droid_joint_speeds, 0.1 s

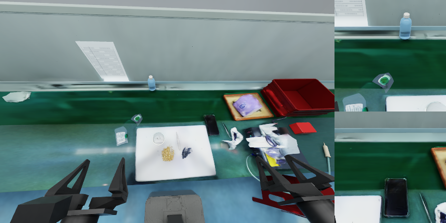R joints 32 -3 -2 126 -3 -25 1, 441 -237 305, 93 1 -36, 1 -100 -1, 89. L joints -31 4 2 -127 5 26 -1, 449 240 324, 94 -1 -34, 0 -100 1, 89. Torso joints -95. Base. Camera 444 91 609, 47 -5 -88, -3 -100 4

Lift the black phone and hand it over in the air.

[0.00, 0.00, 0.00, 0.00, 0.00, 0.00, 0.00, 0.01, 0.00, 0.00, 0.00, 0.00, 0.00, 0.00, 0.00, 0.01, 0.000, 0.028, 0.037, 0.00]
